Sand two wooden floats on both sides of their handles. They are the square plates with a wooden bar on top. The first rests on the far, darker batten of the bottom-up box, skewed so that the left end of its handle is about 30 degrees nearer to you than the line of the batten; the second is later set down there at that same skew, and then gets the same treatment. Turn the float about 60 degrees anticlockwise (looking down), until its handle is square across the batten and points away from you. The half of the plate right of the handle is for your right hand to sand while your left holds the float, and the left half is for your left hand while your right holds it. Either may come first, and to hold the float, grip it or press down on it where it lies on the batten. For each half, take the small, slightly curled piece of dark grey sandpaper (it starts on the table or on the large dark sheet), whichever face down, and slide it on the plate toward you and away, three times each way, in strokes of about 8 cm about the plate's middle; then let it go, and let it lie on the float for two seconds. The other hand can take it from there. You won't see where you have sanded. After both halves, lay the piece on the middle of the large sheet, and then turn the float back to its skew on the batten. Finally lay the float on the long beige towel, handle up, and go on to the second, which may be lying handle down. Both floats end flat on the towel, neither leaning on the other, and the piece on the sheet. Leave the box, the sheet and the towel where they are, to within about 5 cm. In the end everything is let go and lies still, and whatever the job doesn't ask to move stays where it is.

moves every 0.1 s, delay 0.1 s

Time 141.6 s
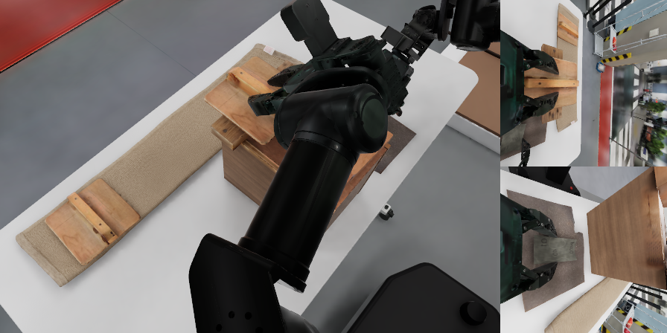C558 R559692400446572457438500579064e660608385 L500635372446566552567497574048e502600261

hold
hold
hold
R500499501500500500521 L501501500500500500460
R500499501500500500521 L500500500500500500460
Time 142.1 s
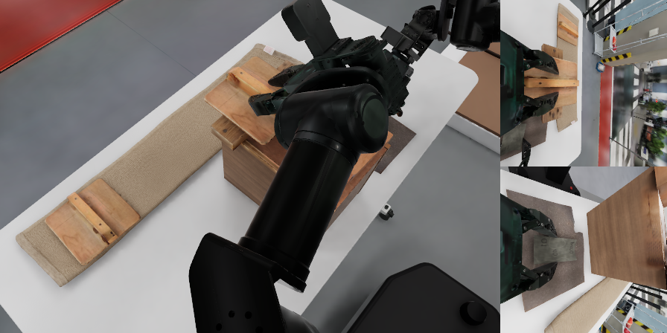C558 R559692400446572457438500579066e660608385 L500635372446566552567497574040e502600261

R500489500500500500517 L500500500500500500461
R500479500500500500508 L500500500500500500479e496490501
R499482501 L500500500500500500482e495488501
R502485503 L500500500499500500482
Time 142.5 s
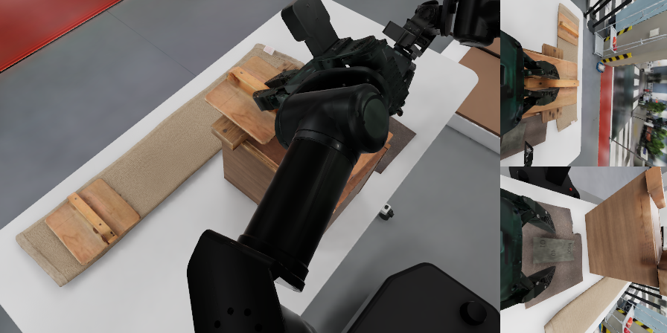C558 R559687401446572458438500579083e662606386 L500635372446566552567497574019e501599261

R506487504 L500500500500500500482
R507488506
R506490505
R504491503 Le495487501
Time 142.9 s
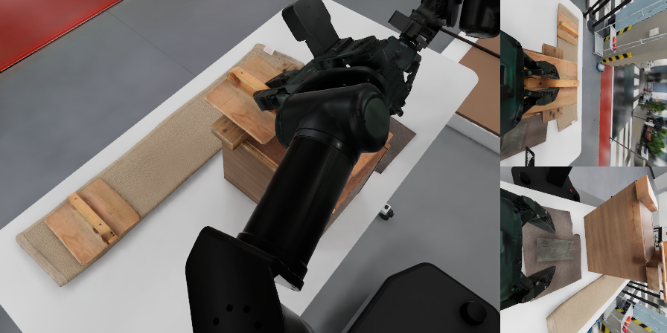C558 R561684402446572457438500579083e664604386 L500635372446566552567497574019e500597261

R504492503 Le494485501
R503492503
R504492503
R503492503
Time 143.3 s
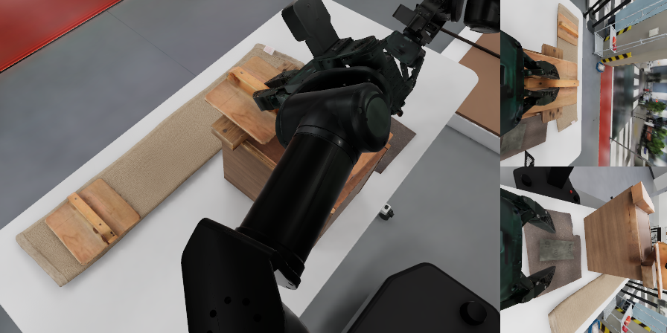C558 R563681403446572457438500579083e665602387 L500635372446566552567498574019e499594261

R502495502
R501497501 Le496488501
R500498500 Le497489501
R500498500
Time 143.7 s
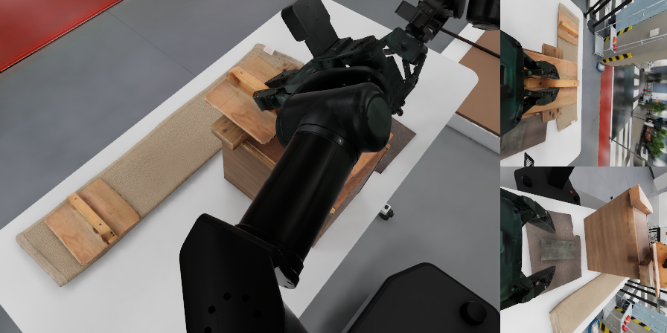C558 R563680404446572458438500579083e666601387 L500635372446566552567497574019e499593261

hold
hold
hold
L500498500499507500490
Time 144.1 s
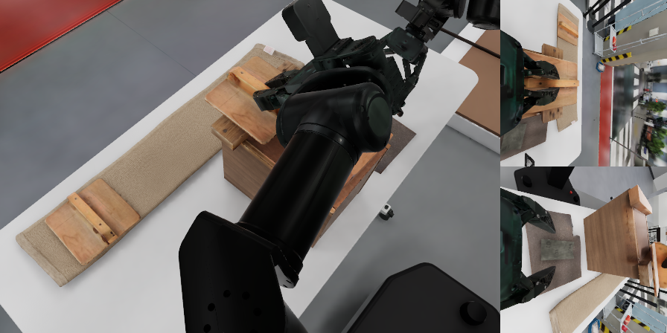C558 R563680404446572457438500579083e666601387 L500635372446566552567497574019e498591260

L500496500499515501490
L498496499500517502490
L498498499500517501490
L498499500499517501490
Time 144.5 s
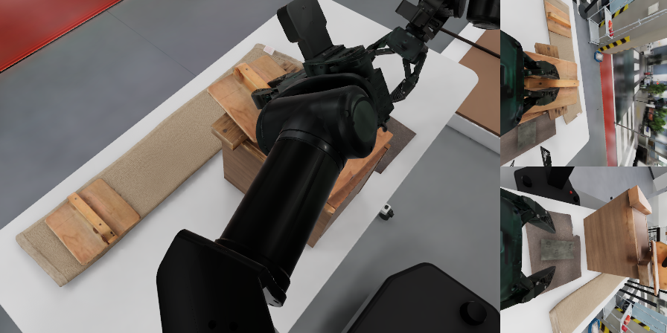C558 R563680404446572457438500579083e666601387 L502635372460567563583498555019e495587254

L496497499500516502490
L495497500500516502490
L495498499499517502490
L495498500500517502490
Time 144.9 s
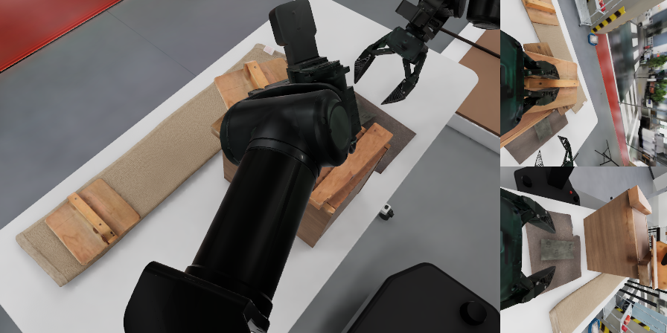C558 R563680404446572457438500579083e666601387 L503635372477567571595500531019e494582247

L494498500500516502490
L495499499499516502490
L496498500500516502490
L495498500500516501490
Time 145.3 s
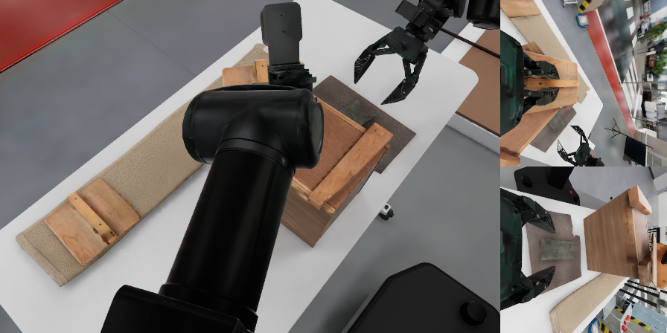C558 R563680404446572457438500579083e666601387 L503634372494566575600502506019e493578244

L496499500499516501490
L495499500500516502490
L496500500500516502490e500499500
L495503500500509501490
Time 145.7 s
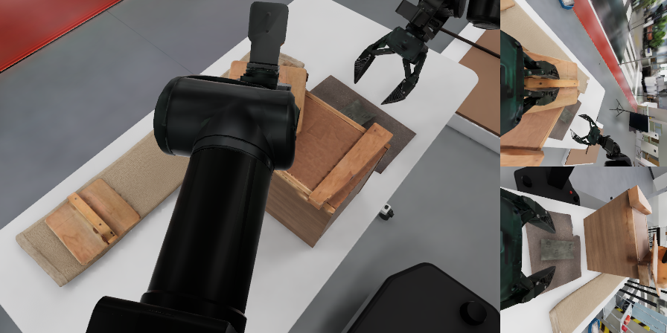C558 R563680404446572457438500579083e666601387 L503635372512567573598504480019e492576243

L496503502
L499502502
hold
hold
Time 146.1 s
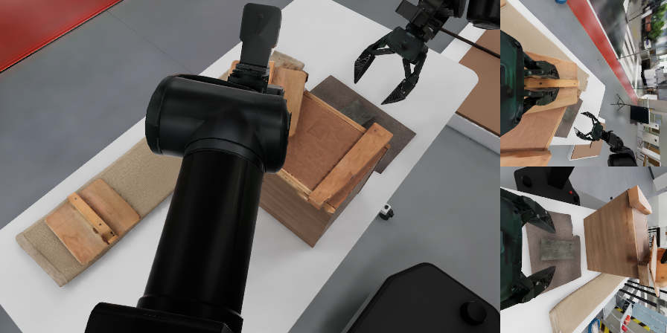C558 R563680404446572457438500579083e666601387 L502635372514567573598504478019e492575243

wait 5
L485487494499499500490
L470473490
L458475494500493500490
L458484500501488500490
L468494500500489499490
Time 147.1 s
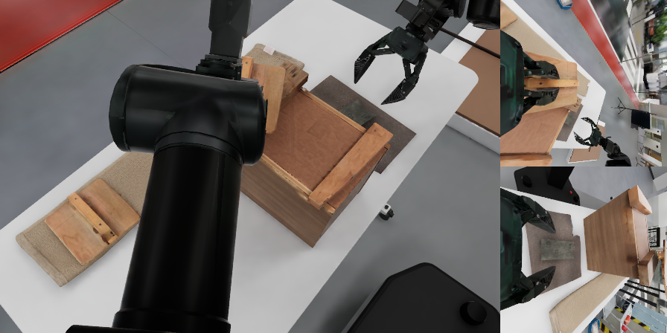C558 R563680404446572457438500579083e666601387 L489630369508568572599503487019e492573242

L468495501501490500490
L465496503501489500490
L464497502500489499490
L464497502500490499490
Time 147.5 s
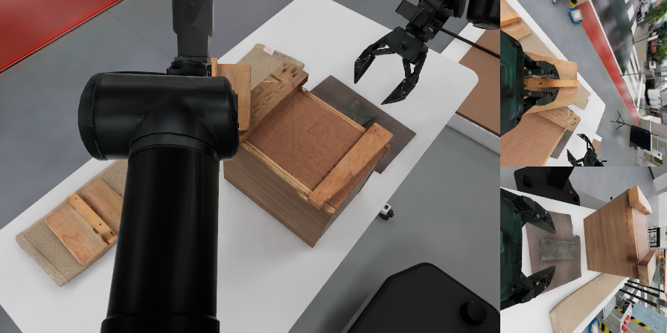C558 R563680404446572457438500579083e666601387 L475630369497569572600502502019e492573243

L462497502500489499490e501505509
L463497503500489499490e501505511
L464499503501488499490
L464501502500488499490
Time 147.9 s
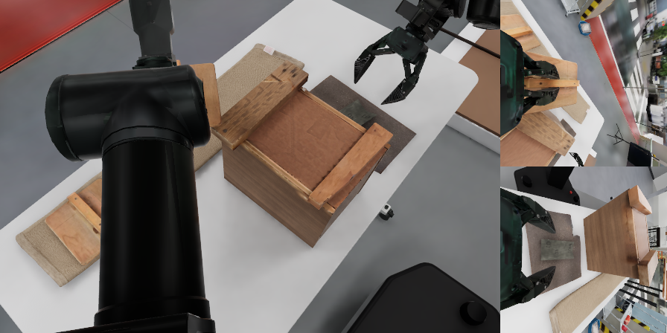C558 R563680404446572457438500579083e666601387 L460631369487570570598501517019e493575247

L469501502500490499490
L471507503500488499490
L471514503500486499490
L482512502500491499490
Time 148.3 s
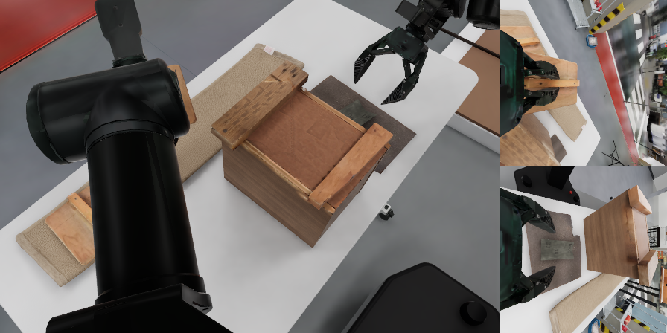C558 R563680404446572457438500579083e666601387 L447636369475571566594501535019e493576252

L488517502500491499490
L488523502500488499490
L493524502500491498490
L497525502500492499490
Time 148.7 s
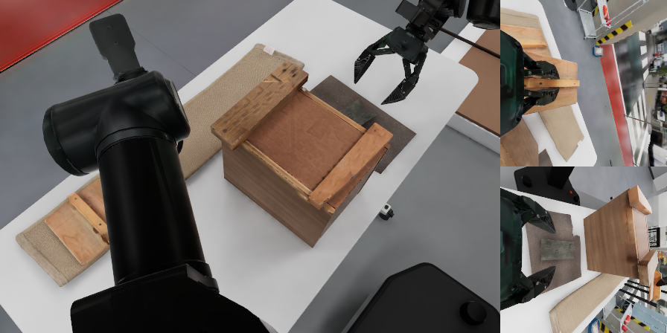C558 R563680404446572457438500579083e666601387 L443646369468573561589500546019e495582256

L497528502500490499490
L502534502500491498490
L501534502500491499490e509525509
L500534502500490499490e511526511
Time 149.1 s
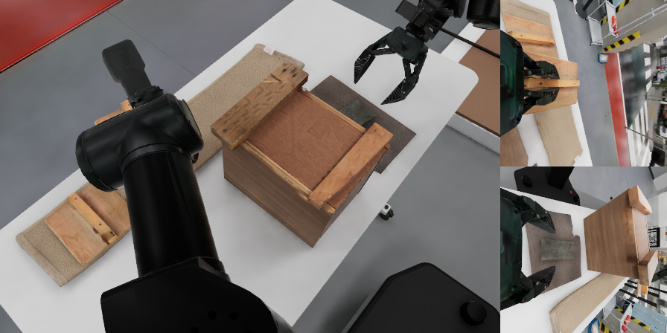C558 R563680404446572457438500579083e666601387 L441659369460573555581502558019e497589260

L502534503500490498490
L500534501500489498490
L499533501500489499490
L500532501500490498490
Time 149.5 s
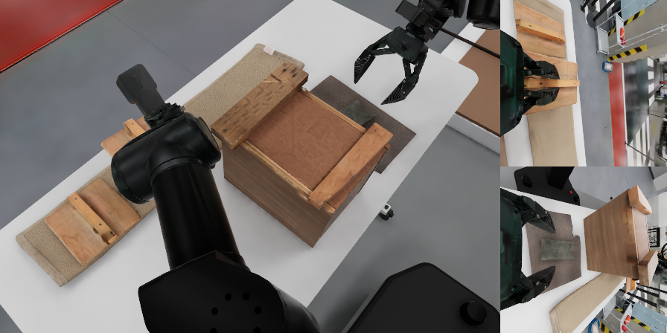C558 R563680404446572457438500579083e666601387 L441673369453574548572501570019e502597265

L500517502500495499490
L498512501
L496512502
L498516501
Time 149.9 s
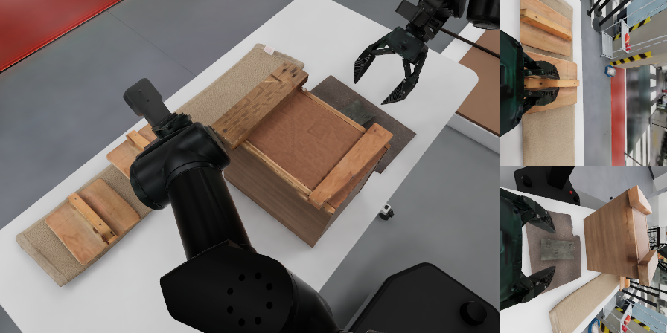C558 R563680404446572457438500579083e666601387 L440681369451575545569500573019e505600269

L499513501
L498509501
L498507501
L498506501
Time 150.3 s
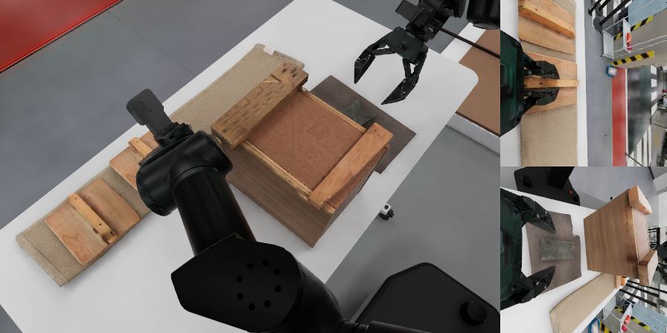C558 R563680404446572457438500579083e666601387 L440686369452575545569501573019e507602271

L498505501
L499505502
L499505502
L499502502
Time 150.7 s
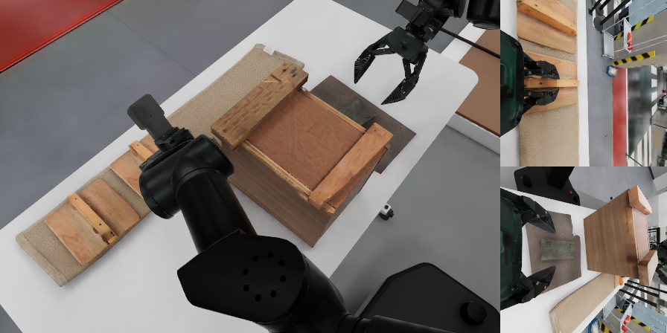C558 R563680404446572457438500579083e666601387 L440689369451575545569500573019e508603273

hold
hold
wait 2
L500499501500500500540
L500498500500500500540
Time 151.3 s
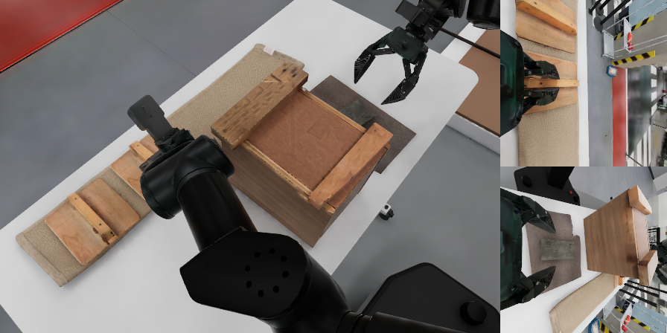C558 R563680404446572457438500579083e666601387 L440689369451575545568500573022e508603272

L503490498500500500540
L506481495501500500529
L514469489501500499516
L521462482501500499508
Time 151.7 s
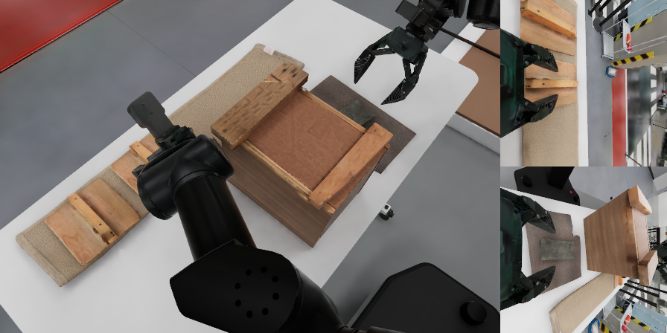C558 R563680404446572457438500579083e666601387 L442683366451575544568501574066e505602265

L523461480
L524466478
L524468476
L524467474
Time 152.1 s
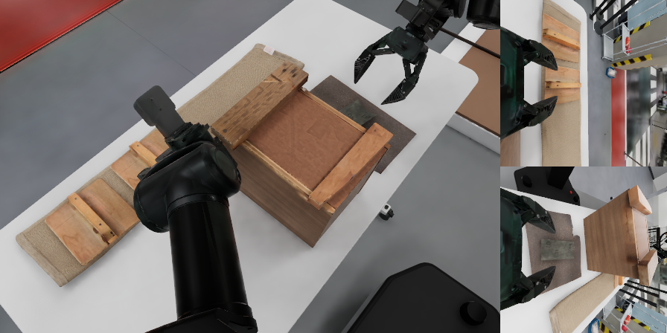C558 R563680404446572457438500579083e666601387 L451670356451575545568500573069e500601249

L514479485
L505492496e501503493
L502498500e502505500
L501498501
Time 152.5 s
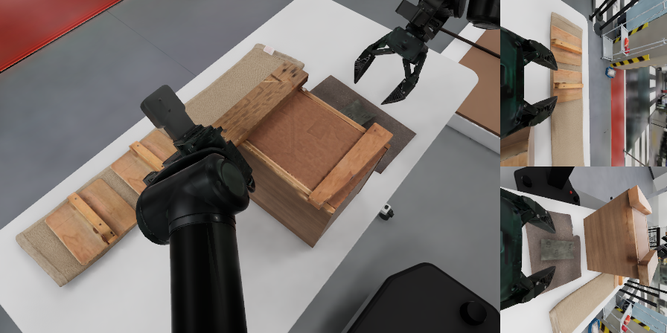C558 R563680404446572457438500579083e666601387 L454665352452575545568500573069e499600242

L500498501
hold
hold
hold
hold
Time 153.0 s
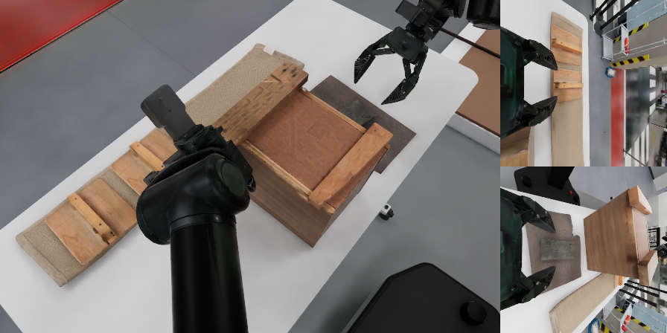C558 R563680404446572457438500579083e666601387 L454664352452575546568500573069e499601242

hold
hold
hold
hold
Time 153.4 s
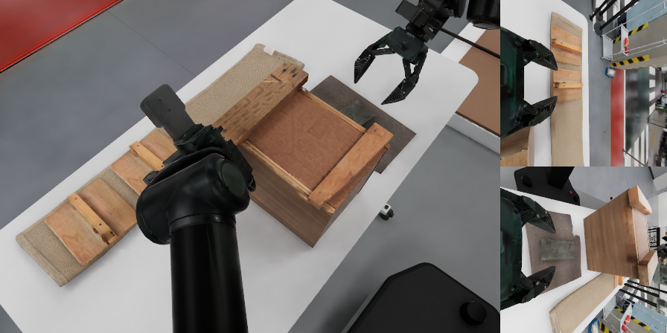C558 R563680404446572457438500579083e666601387 L454664352452575546568500573069e499601242

hold
hold
hold
hold
